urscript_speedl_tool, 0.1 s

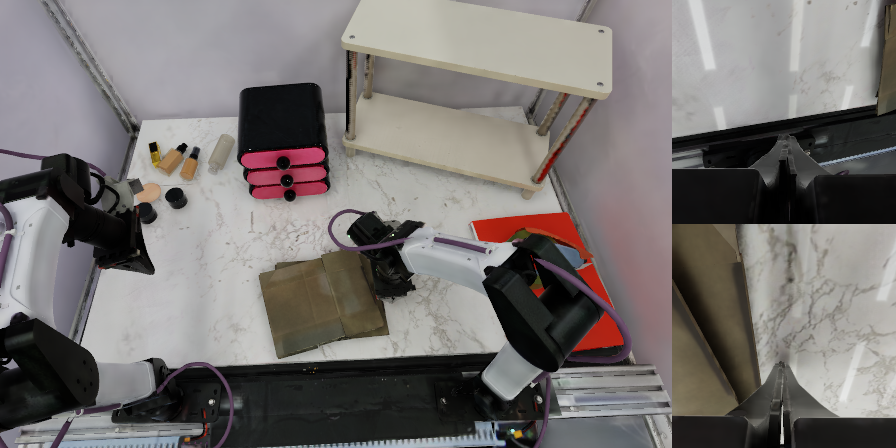R 97 838 311, 4 98 21, 99 -6 10, 0. L -362 680 312, 26 95 17, 96 -28 10, 0. Camera 858, -2 86 51, 100 2 0

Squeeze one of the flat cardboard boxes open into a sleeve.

speedl(in_tool([0.008, -0.084, -0.004, 0.00, 0.00, 0.00]), a=5) # right
rq_move(255) # right
speedl(in_tool([-0.005, -0.009, 0.026, 0.01, 0.02, -0.02]), a=5) # left
rq_move(255) # left
